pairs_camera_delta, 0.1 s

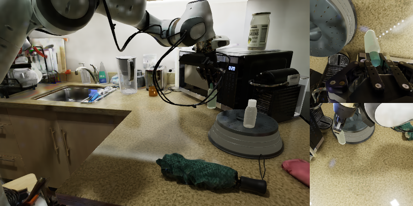R 253 -75 824, 32 81 50, -56 -26 78, 23. Camera 392, -3 -94 -33

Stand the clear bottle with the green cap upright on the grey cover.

position x=+5 y=-16 z=-42 rotation rx=-0.1 ry=+0.6 rz=+0.7 grip=-23
